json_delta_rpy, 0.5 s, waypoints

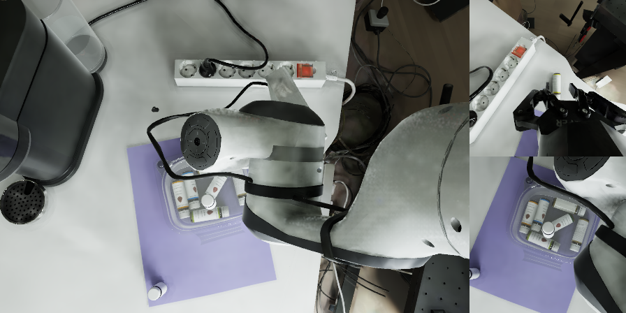R 489 -159 49, -36 -36 -86, -71 70 1, 56. Camera 537 54 798, 6 -19 -98, -95 -31 0

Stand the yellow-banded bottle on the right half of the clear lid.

{"arm": {"position": {"x": -1.0, "y": 0.3, "z": -30.0}, "rotation": {"roll": 0.2, "pitch": -0.4, "yaw": 0.0}}}
